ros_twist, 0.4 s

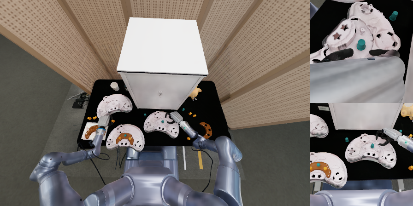R 393 -145 76, -20 69 -70, 94 33 6, 33, tips 5 100 112, -7 129 139, -14 88 86, -30 82 72, -47 87 67. L 387 358 30, 11 -33 -94, 95 30 0, 16, tips -14 108 109, -3 124 138, 8 84 88, 24 83 75, 41 91 65. Camera 222 -24 901, 37 -1 -93, 0 -100 2

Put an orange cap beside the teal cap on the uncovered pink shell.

right_twist: {linear: {x: 0.032, y: -0.125, z: 0.003}, angular: {x: -0.18, y: -0.09, z: -0.32}}
right_gripper: {position: 0.039}
right_thumb: {thumb_x: 0.000, thumb_y: 0.000, thumb_z: 0.000}
right_index: {index_x: 0.000, index_y: 0.000, index_z: 0.000}
right_middle: {middle_x: 0.000, middle_y: 0.000, middle_z: 0.000}
right_ring: {ring_x: 0.000, ring_y: 0.000, ring_z: 0.000}
right_little: {little_x: 0.000, little_y: 0.000, little_z: 0.000}
left_twist: {linear: {x: 0.000, y: -0.123, z: 0.046}, angular: {x: 0.01, y: -0.01, z: -0.35}}
left_gripper: {position: 0.000}
left_thumb: {thumb_x: 0.000, thumb_y: 0.000, thumb_z: 0.000}
left_index: {index_x: 0.000, index_y: 0.000, index_z: 0.000}
left_middle: {middle_x: 0.000, middle_y: 0.000, middle_z: 0.000}
left_ring: {ring_x: 0.000, ring_y: 0.000, ring_z: 0.000}
left_little: {little_x: 0.000, little_y: 0.000, little_z: 0.000}
